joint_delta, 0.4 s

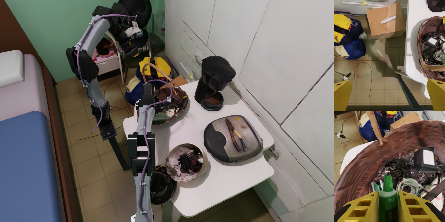R joints 64 135 117 -30 3 -5, 272 241 103, 32 57 -76, 91 -40 9, 18. L joints 41 91 108 -87 18 36, 274 483 299, 46 -1 -89, 2 -100 2, 93. Camera 43 -401 959, 26 53 -81, 90 -44 0

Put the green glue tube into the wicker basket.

R507622667488522539495
